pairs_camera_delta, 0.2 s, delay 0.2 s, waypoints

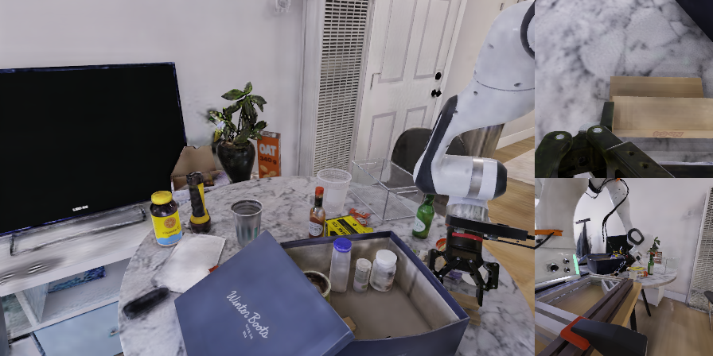R 442 280 683, -26 92 -27, -93 -17 33, 75. Camera 577, 0 -90 -43

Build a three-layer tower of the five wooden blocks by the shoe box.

position x=+2 y=+12 z=+9 rotation rx=+0.3 ry=+0.1 rz=-1.4 grip=-40
